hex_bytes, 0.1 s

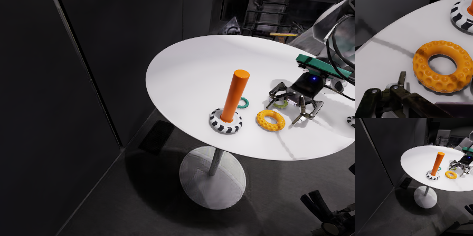R 343 413 397, -66 57 -50, -59 2 81, 88. Camera 431, 0 73 69, 100 0 0

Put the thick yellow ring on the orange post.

80980081F7F57F77FA016
